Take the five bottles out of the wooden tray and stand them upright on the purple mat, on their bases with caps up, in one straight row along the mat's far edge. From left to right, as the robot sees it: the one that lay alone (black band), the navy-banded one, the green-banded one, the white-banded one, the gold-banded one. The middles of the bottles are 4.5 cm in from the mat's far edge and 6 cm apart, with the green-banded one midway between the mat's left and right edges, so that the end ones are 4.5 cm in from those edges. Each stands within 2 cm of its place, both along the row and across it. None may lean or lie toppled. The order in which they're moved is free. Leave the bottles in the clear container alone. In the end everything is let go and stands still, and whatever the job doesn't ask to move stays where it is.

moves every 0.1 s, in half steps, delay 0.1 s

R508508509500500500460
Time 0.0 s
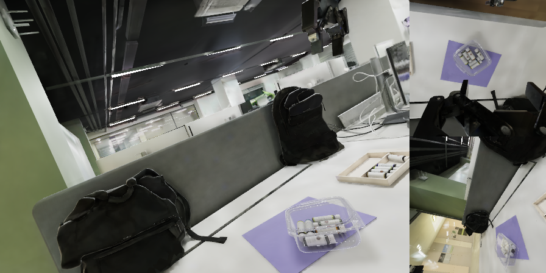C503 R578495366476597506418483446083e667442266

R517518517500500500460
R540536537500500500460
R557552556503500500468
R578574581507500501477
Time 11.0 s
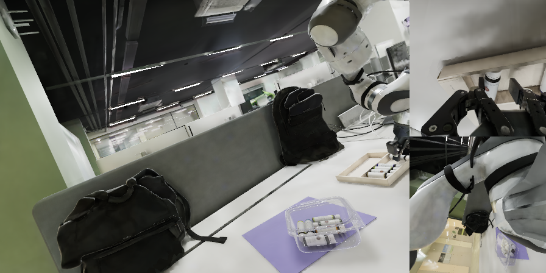C503 R671607452495591542401500488040e609467379

R499506502
hold
R497498500
R498496499
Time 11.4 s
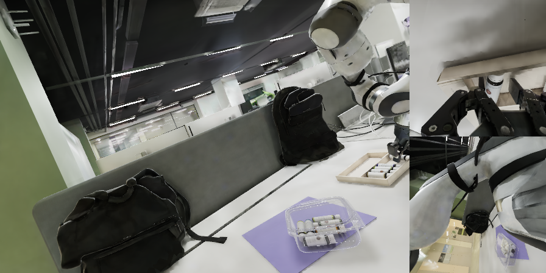C503 R671608453494591542401500487040e610468380

R500496497
R500496497
R500496497
R500496497
R500496497
R500496497
R500496497
R500496497
R500496497
R500496497
R498496496
R498496496
R497498497
R497498497
R497498497
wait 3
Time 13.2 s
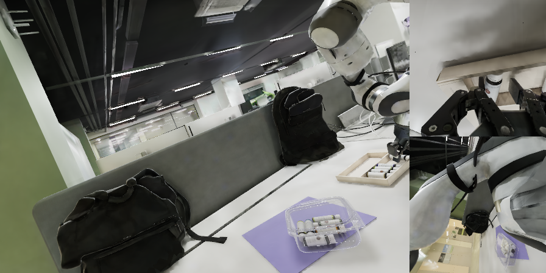C503 R670608453494591542401500487040e609468379

hold
hold
R502500501500500500460
R502500501500500500460
R501500498500500500463
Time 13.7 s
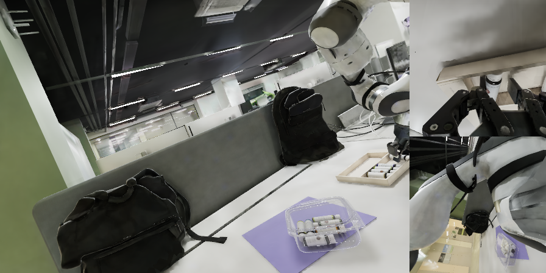C503 R671608453494591542401500487027e609467379

R498500496500498500472
R497484495500498500476
R496468492500498500476
R486436492500498500476
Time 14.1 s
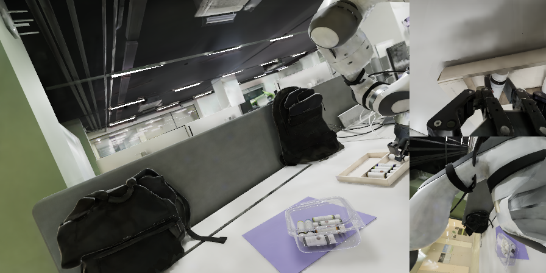C503 R671607452494591542401500487023e609465378

R478408492
R445392489499502502490
R415388481497504500490
R373400472488508506490
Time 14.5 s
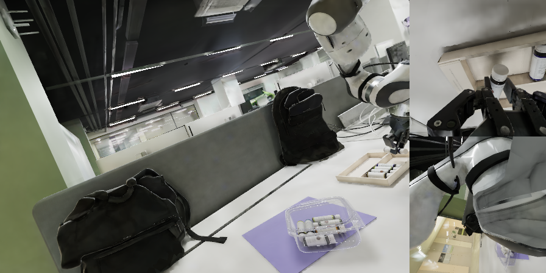C503 R666595452494591541401499487023e607457372

R345414463478512508490
R342434463470516512490
R382452471474516510490
R389460475470520512490
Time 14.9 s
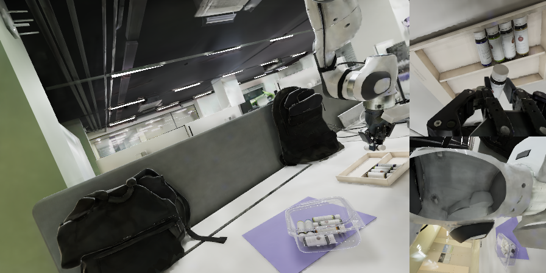C503 R641585447490595529401491493023e604446360

R434472483477518507490
R408472480466522514490
R380472477455528518490e490488474
R348470475447532521490e487496484
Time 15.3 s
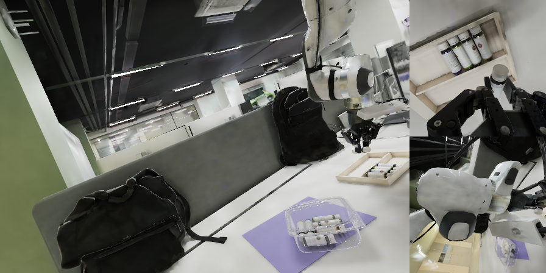C503 R627582442486598513401485506023e601443354

R330468484444534522490
R325470488443534523490
R328476490441536522490
R331488490438534519490
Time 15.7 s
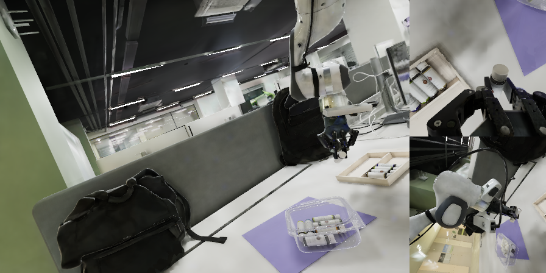C503 R599577437471595488407475528023e600443352

R334502489437534518490
R333514491435532517490e480578576
R330522494435534520490e483586584
R324528495436534523490
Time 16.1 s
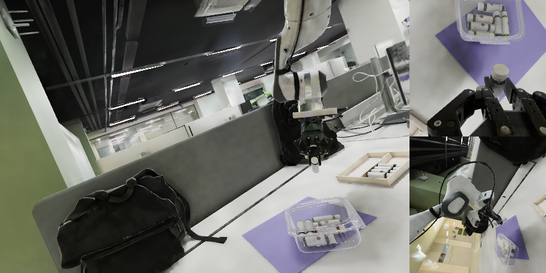C503 R573574431457583465417478550023e597448357

R322530495434536524490
R320534494434534524490
R319538493434534524490
R320546491440528521490
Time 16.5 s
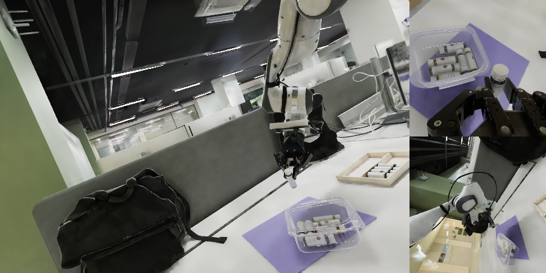C503 R549575428441566453428485568023e595457364

R321550489445526520490
R328560490457518515490e479616552
R337568492468512511490
R364582500479508506490
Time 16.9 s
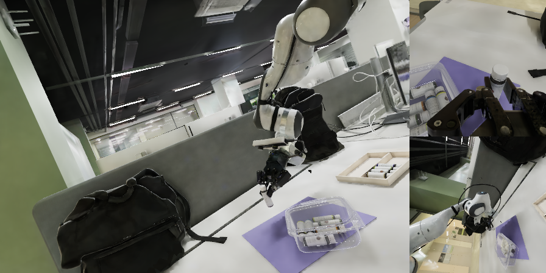C503 R523580423430548447438496578023e591469370

R388596512489508504490
R425602519493506502490
R451604522494506501490
R477574520496506499490
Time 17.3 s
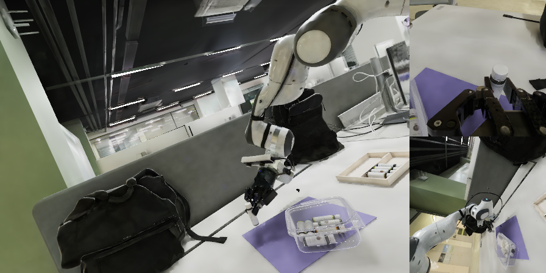C503 R508590421429544445439499579023e588481373

R492542514496506502490
R494520513496506502490
R494510513496506502490
R494510511496506502490
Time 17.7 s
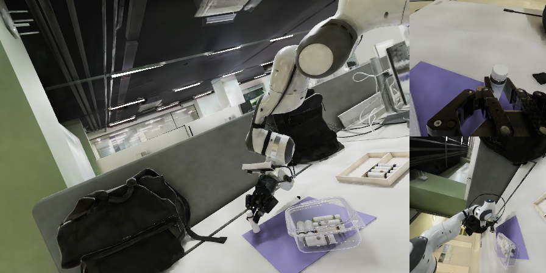C503 R507595422429544445439499579023e587486374

R495512509496504502490
R495514506496504502490
R495514506496504502490
R495514506496504502490
R495514506
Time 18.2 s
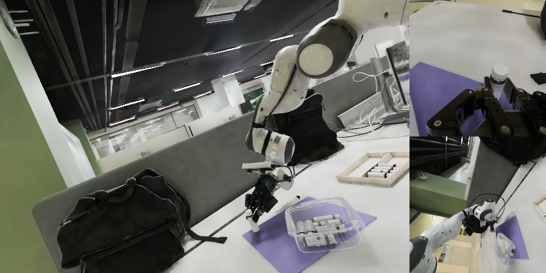C503 R507595422428543446440500580023e588487374

R496512505
R497508503
R497504500
hold
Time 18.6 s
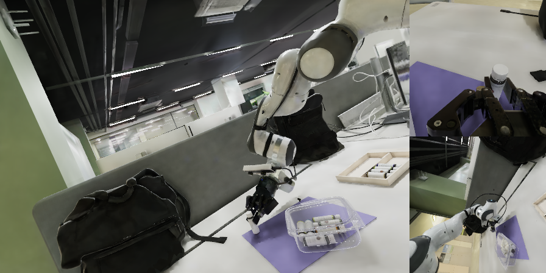C503 R506597423427542446440500580023e588489375

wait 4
R500504503
R498508506
R498514509
R495518509
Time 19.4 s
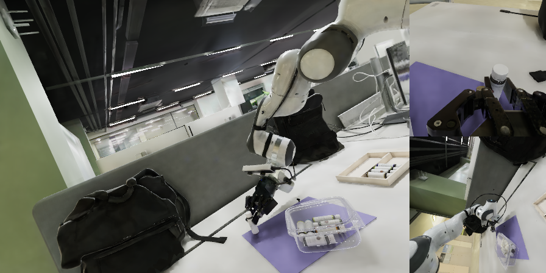C503 R506597423427542446440500580023e588490375

R495522509
R497522507
R498522506
R498522506
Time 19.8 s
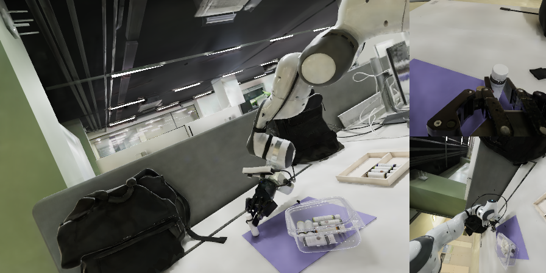C503 R505599424427542446440500580023e588492376

R498518506
R500500500
hold
hold
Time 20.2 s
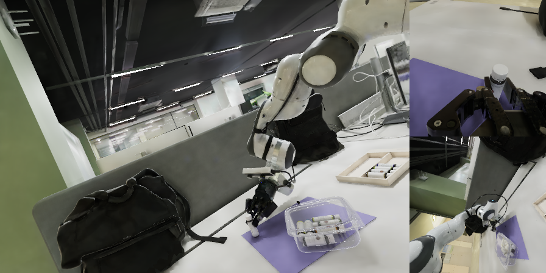C503 R505599424427542446440500580023e588492376

hold
R500500500500500500517
R500498500500500500517
R500496500500500500517
R500496500500500500510
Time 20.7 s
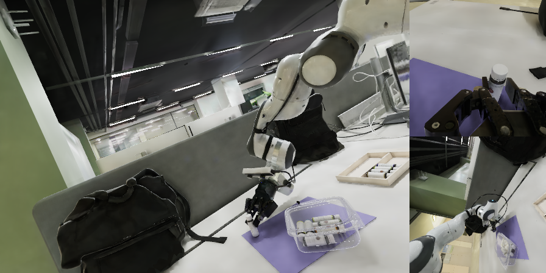C503 R505599424427542446440500580038e588492376

R511484506
R518474512
R542450524
R565428531
